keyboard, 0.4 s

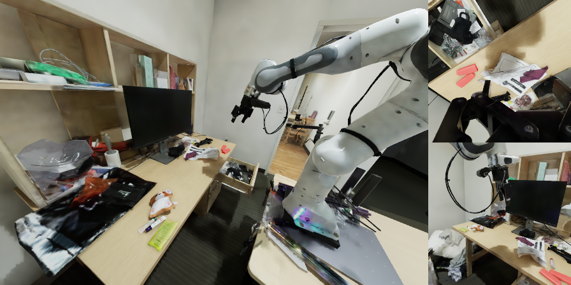R 173 184 749, -22 96 17, -82 -9 -57, 88. Camera 554, 5 42 91, 99 -12 0

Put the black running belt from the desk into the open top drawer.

> a23 f33 w41 i1 e9 j3
